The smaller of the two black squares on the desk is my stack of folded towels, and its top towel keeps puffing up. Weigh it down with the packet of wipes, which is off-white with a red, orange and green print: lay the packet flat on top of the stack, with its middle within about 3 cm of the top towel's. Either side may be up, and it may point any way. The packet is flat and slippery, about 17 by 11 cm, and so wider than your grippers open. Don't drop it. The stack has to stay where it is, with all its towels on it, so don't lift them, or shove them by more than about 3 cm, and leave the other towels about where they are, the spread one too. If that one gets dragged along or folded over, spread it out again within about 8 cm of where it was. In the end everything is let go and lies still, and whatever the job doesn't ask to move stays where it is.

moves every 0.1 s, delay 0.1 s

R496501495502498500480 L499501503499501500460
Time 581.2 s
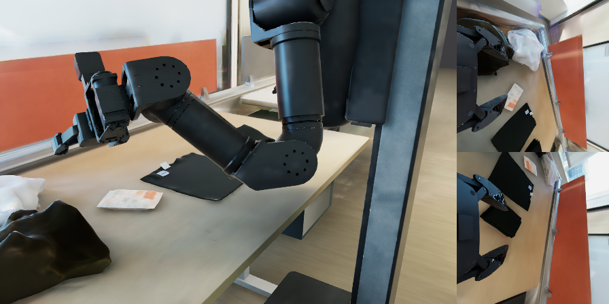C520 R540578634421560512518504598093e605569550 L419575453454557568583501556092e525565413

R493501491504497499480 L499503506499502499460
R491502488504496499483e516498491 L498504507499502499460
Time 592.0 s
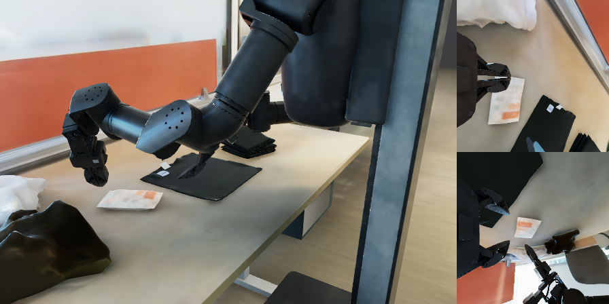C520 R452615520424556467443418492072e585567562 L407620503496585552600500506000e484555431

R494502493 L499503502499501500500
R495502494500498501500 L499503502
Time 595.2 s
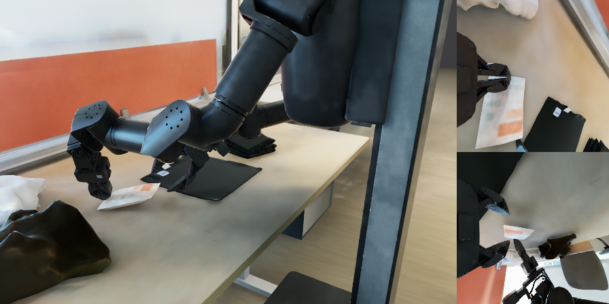C520 R446621510426556462444418487072e573563564 L408633506497586552600501503000e484556436

R492502495 L505508497
R491501496 L505507497
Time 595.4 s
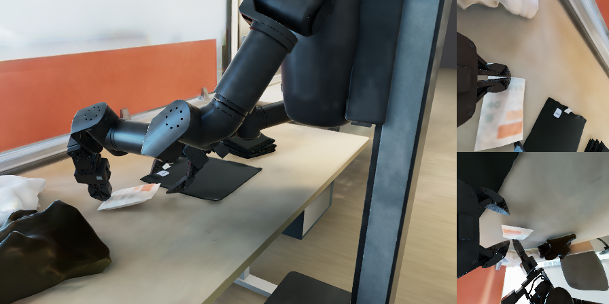C520 R444622509426556462444418487072e571563563 L408633506497585552600501504000e484555437

R492501496e488496501 L505507497
R493502496e488495503 L505507497
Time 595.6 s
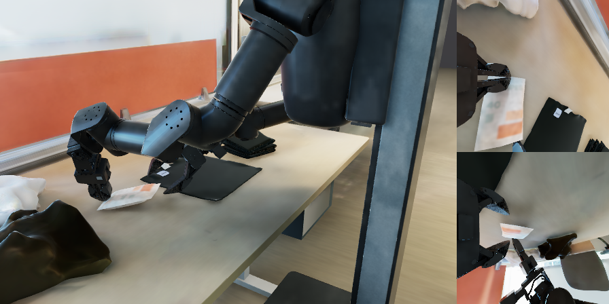C520 R443622508426556463444418487072e569563563 L408633506497586552600501504000e484556437

R493501496 L505507497
R494501496 L505507497
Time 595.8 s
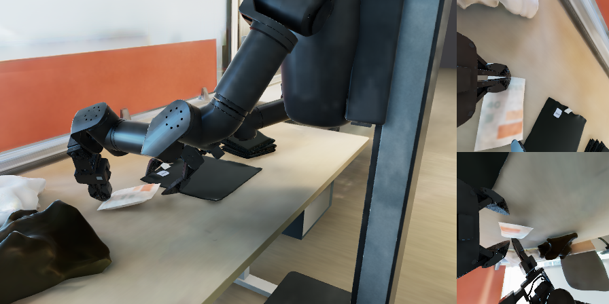C520 R441623507426556463444418487072e567562563 L408633506497586552600501504000e484556437

R494501496 L505506497
R495501497 L505506497
